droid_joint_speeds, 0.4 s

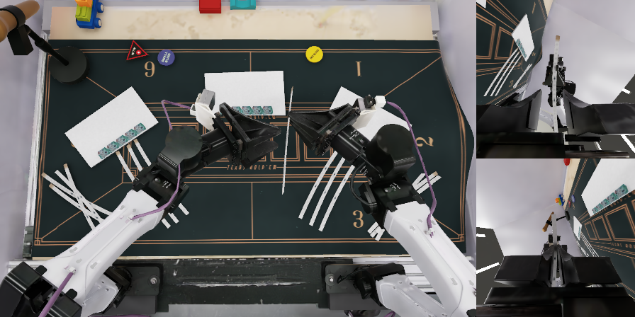R joints 12 82 39 26 -28 98, 370 -109 213, 72 64 -26, -37 4 -93, 8. L joints -36 95 52 29 24 -102, 326 -53 228, 46 -85 -25, 40 -5 92, 45. Camera 209 17 813, 12 -1 -99, -1 -100 1

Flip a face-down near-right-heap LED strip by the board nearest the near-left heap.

[0.00, 0.00, 0.00, -0.01, 0.00, 0.00, 0.99, -0.02, 0.12, 0.10, 0.02, 0.01, -0.01, 0.52]
